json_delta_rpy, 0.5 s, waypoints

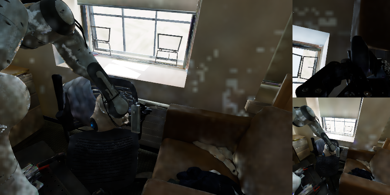R 688 65 278, 98 -15 -16, -19 -22 -96, 26. Camera 17 -418 807, 71 53 -47, 62 -78 7

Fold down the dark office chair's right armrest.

{"arm": {"position": {"x": -45.0, "y": 9.7, "z": 13.4}, "rotation": {"roll": -4.0, "pitch": 3.9, "yaw": -0.7}, "grip": 0.75}}
